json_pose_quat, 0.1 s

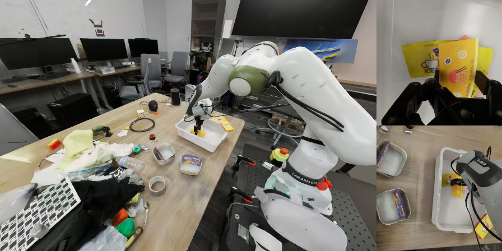R 573 -236 20, 2 0 -100, 5 -100 1, 58. Camera 276 507 657, 37 -72 -59, -87 -48 3
{"arm": {"position": [0.573, -0.236, 0.020], "rotation": [0.003, 1.000, 0.024, 0.010], "gripper": 0.058}}

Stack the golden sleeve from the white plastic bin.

{"arm": {"position": [0.559, -0.242, 0.074], "rotation": [0.003, 0.985, 0.171, 0.007], "gripper": 0.046}}
